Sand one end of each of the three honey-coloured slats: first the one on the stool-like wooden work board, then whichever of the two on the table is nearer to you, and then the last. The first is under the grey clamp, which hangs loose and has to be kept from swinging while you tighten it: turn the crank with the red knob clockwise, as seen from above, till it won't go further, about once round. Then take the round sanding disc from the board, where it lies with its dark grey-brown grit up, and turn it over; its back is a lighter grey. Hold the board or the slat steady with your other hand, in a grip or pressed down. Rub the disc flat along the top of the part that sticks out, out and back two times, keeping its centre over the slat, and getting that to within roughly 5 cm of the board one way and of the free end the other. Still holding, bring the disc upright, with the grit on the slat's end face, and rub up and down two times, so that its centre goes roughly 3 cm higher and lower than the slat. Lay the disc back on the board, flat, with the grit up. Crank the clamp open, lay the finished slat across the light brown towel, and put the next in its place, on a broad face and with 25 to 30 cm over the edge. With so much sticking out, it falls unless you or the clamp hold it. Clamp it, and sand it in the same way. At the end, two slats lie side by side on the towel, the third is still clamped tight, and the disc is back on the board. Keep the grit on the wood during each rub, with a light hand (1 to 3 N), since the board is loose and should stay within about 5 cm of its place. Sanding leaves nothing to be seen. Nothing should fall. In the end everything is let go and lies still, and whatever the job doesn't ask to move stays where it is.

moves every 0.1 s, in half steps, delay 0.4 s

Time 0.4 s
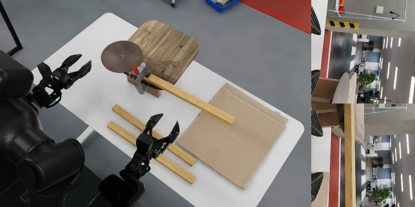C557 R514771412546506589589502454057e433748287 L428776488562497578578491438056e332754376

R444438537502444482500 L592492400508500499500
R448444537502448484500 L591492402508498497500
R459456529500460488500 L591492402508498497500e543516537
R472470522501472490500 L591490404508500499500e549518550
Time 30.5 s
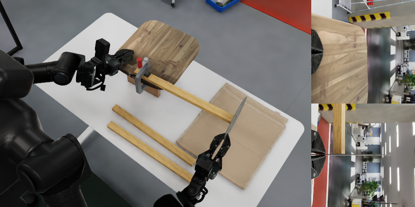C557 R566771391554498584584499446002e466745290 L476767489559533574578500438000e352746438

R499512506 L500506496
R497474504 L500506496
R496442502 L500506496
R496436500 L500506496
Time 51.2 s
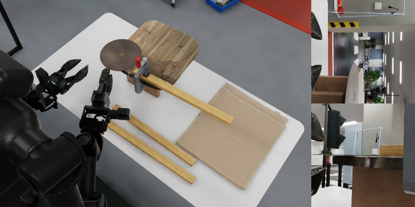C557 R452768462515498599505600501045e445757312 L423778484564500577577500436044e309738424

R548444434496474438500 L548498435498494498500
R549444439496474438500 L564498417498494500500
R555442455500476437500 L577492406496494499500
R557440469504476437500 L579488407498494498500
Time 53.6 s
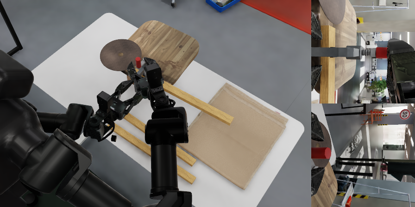C557 R484734449465517592594498535045e500724303 L484764446555506583583500444044e362758404

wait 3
R500500500500500500460 L500500500500500500460
R500500500500500500460 L500500500500500500460
R500500500500500500465 L500500500500500500466
R500500500500500500483 L500500500500500500485
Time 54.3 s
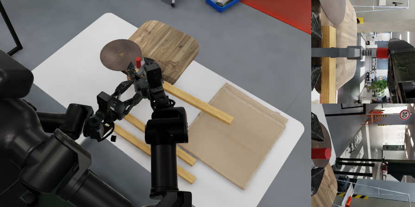C557 R484734449465517592593498536045e500724303 L484765446555506583583500444044e362758404

R500500500500500500483 L500500500500500500487
R500500500500500500483 L500500500500500500487
L500500500500500500487
R506500497
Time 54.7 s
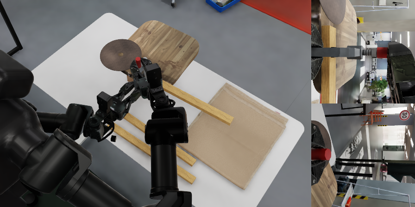C557 R483734449465517592593498536018e500724303 L484765446556507583583500444014e362758404

R511500495
R523500491
R533500488 Le506494530
R543500493 Le506494535
R550500498
R554500511
R553498522
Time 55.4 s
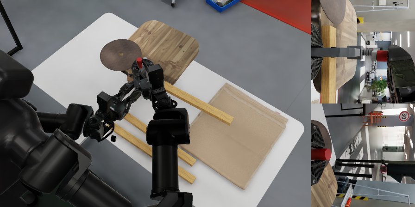C557 R485734448464517592593498537019e500723303 L484765446556507583583500444014e362758404

R536498530
R529498535 Le505494524
R519498540 Le505494526
R511498543
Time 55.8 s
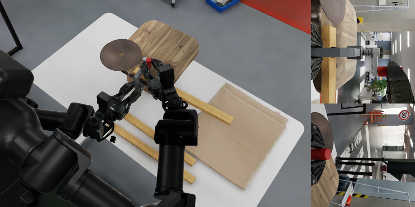C557 R494734449465517592593498536019e501723304 L484765446556506583583500444014e363758408

R499500542
R491500541 L500502500
R481500539
R474502535 L500502500
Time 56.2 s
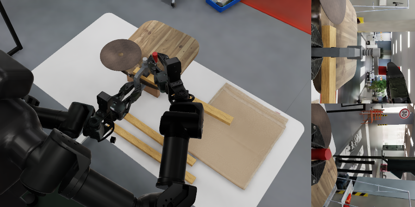C557 R499734455465517592593498536019e501725311 L484765446555507583583500444014e363757410

R467502526
R462502519 L500502500
R459502507
R454502500 L500502498
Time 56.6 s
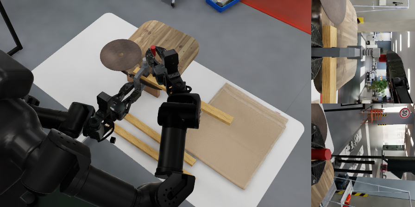C557 R496734464465517592593498536019e501727320 L484765446556507583583500444014e363757411

R454504488e486516488 L502504498e503496512
R455504479e485516480 L500504500e505496511
R464502472 L502502502
R469502464
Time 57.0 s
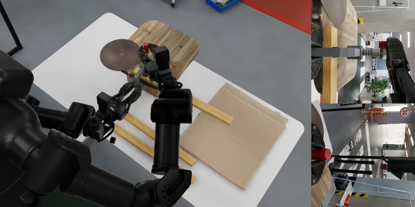C557 R489735468466517592594498535019e499729322 L484765446555507583583500445014e363757411

R481504458 L500502502
R490504455 L500502502
R502504453 L502504502
R510504454
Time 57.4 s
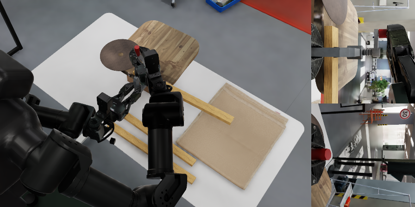C557 R481736464465517592593498536019e497731318 L484766446556507583583500444014e364757412

R520502463
R523502471 L500502500
R520502479
R518500486
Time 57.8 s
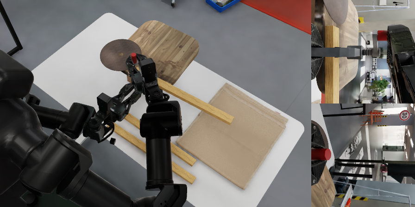C557 R479736455465517592593498536019e497730310 L484767446556507583583500444014e364757412

R511500493
R508500497
R506500497
R504500498
